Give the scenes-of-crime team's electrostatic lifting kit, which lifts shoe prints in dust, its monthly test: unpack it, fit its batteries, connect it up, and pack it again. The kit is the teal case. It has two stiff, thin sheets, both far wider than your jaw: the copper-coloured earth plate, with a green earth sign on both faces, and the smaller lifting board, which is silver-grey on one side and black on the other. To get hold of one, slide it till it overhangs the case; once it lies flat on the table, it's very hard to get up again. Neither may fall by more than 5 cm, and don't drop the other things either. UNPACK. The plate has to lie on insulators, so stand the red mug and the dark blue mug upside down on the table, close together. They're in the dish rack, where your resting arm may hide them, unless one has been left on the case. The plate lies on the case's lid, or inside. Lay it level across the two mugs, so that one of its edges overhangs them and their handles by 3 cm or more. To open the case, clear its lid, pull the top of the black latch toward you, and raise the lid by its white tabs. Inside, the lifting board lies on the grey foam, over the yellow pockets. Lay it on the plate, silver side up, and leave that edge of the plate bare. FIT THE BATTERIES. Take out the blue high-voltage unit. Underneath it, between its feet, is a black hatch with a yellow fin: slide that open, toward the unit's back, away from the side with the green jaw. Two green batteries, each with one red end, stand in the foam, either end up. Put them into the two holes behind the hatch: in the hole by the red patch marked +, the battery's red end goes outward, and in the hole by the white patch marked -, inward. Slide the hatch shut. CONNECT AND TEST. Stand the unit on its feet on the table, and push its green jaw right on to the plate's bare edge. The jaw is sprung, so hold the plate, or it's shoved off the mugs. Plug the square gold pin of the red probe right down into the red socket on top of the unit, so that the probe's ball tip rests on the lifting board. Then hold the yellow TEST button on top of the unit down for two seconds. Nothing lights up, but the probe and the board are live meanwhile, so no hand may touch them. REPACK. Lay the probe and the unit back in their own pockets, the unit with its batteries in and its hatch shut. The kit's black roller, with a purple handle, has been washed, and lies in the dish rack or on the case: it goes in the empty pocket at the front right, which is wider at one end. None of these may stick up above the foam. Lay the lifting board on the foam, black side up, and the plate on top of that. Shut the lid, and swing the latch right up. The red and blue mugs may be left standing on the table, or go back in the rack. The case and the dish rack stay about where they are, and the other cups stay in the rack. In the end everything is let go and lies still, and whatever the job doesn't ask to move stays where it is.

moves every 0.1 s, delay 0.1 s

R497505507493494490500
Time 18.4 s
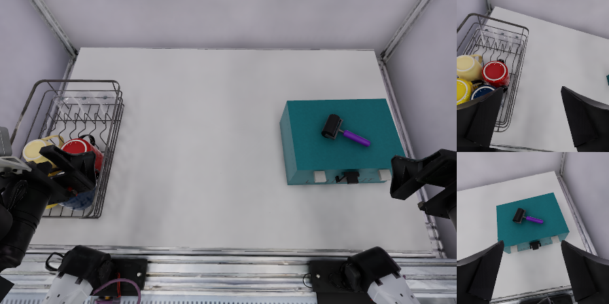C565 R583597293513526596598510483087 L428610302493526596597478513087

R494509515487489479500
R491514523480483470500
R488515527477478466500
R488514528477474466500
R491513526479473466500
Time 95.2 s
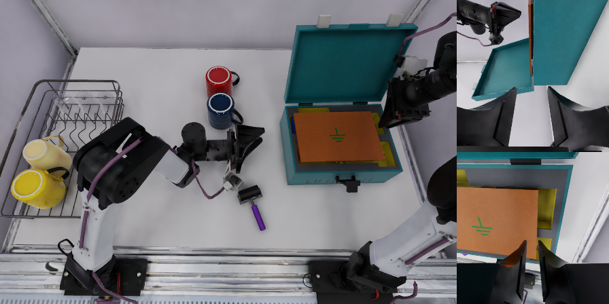C565 R604647340483595526599517504016 L528655335600500501500600498045

hold
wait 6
R510503500499500500500
R520506500498500501500
R519506500
R521503501499499500500
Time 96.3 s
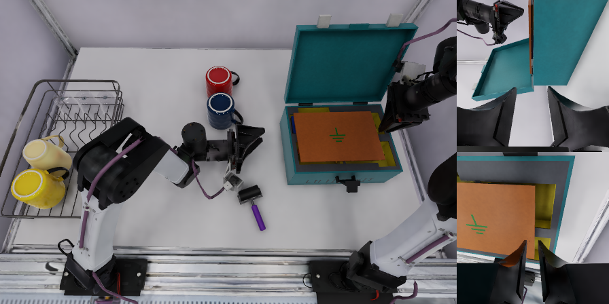C565 R606650338481596522598519503016 L528655335600500501500600498045

R517499502500498499500
R516497504
R513497504501498500500
R510497502
R505495502
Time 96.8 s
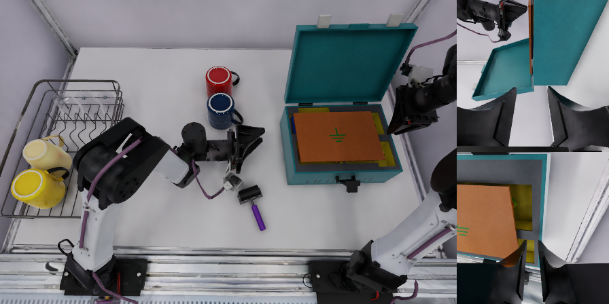C565 R613653338481596520598519502016 L528655335600500501500600498045

R501497503500499500500
R500500503
R500501504500499500500
R500503504499499500500
R500504504
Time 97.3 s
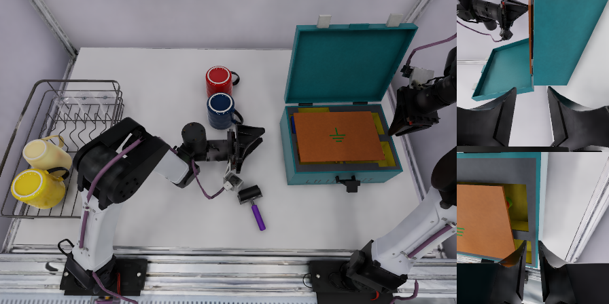C565 R613654338480596518598520502016 L528655335600500501500600498045

R501505504499499501500
R501501503
R501498504
R500495504
R500494504
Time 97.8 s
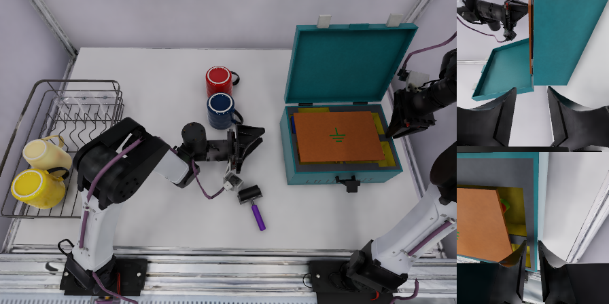C565 R613657338478596515598522502016 L528655335600500501500600498045

R500494504
R500494504
R500495503
R500497502
hold
hold
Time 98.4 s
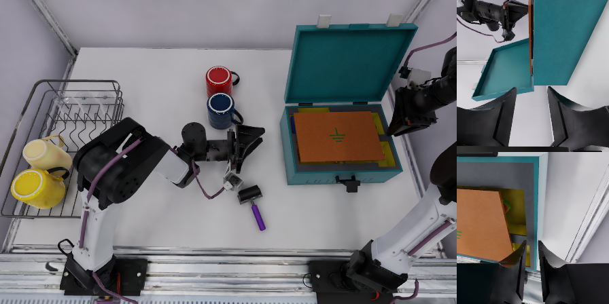C565 R614656339479596516598521502016 L528655335600500501500600498045

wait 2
R500502500
R500504500499500500500
R500504500
R500504500
R501503500
R501502500
R501502500
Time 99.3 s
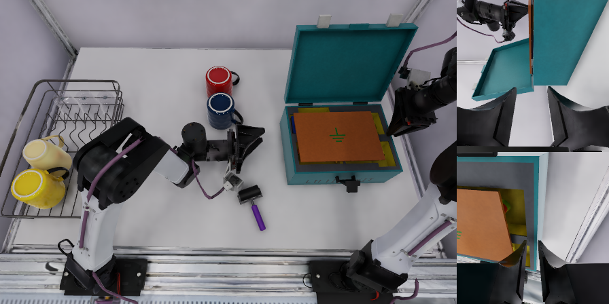C565 R614656339478596516598522502016 L528655335600500501500600498045

R501502500
R501502500
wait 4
R500502500
R500504500499500500500
R500504500
R501504500
R501503500
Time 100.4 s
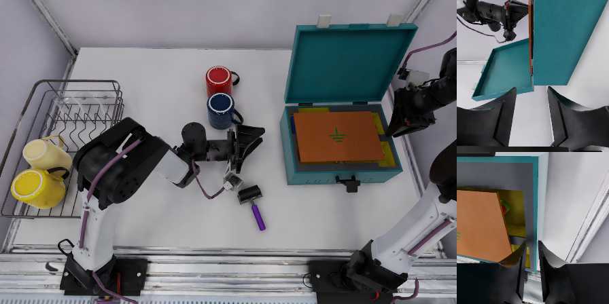C565 R614657339478596515597522502016 L528655335600500501500600498045

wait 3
R501502500
R501504500499501500500
R500504500
R500504499
R500504499
R500504499
R500504499
R500504499
R500504499
R500504499
R500504499
R500503499
R500503499
R500503499
R500503499
R494502499500500499500
R487501499502500499500
R480501499
R473501498
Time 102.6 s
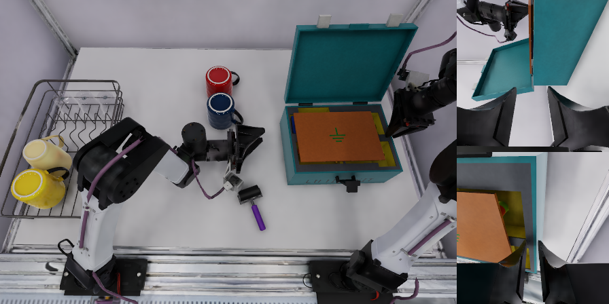C565 R614657339479597516598521501016 L528655335600500501500600498045

R466501498
R460502498500498503500
R453502498499498506500
R446502498499498508500
R439502498498498511500
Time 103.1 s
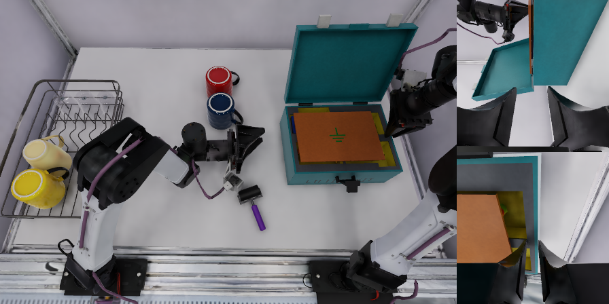C565 R613657339491598518600509500017 L528655335600500501500600498045

R432503497498498514500
R425503497498498517500
R425503497498498520500
R427503496498498523500
R500500500500500500500
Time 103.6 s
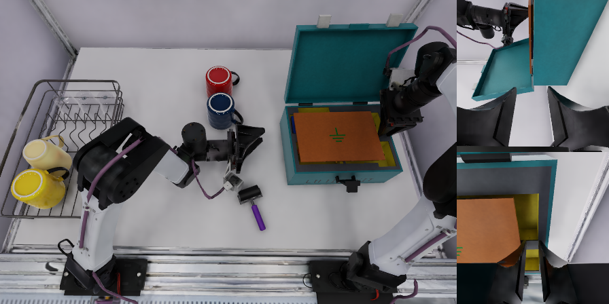C565 R609657339499598518600501501017 L528655335600500501500600498045

R500500500500500500500
R502500500
hold
R498501500499498507500
R495503500499497515500
R489503499499496518500
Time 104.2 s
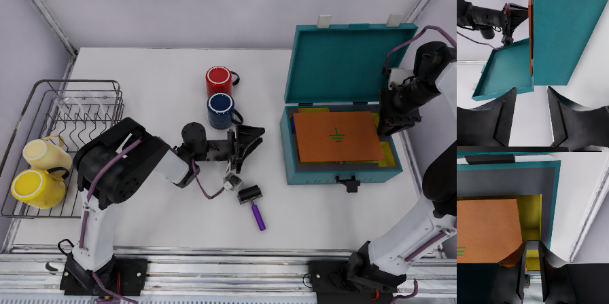C565 R608657339497598517600503500016 L528655335600500501500600498045

R484504498499495519500
R477504497500495514500
R471505495499495510500
R466505494499495508500
R460505492499496508500
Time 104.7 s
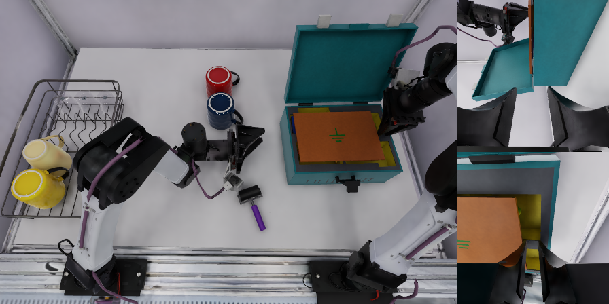C565 R608657339487598518599513499016 L528655335600500501500600498045

R453505491498496509500
R449505491498496510500
R447505490497497511500
R500500500500500500500
R500500500
